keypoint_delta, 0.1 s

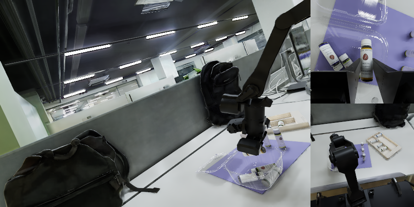R 256 326 599, -13 93 34, 73 -14 66, 20. Camera 398, -2 6 100, 93 38 0

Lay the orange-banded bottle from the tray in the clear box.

R499514500505499503497501497
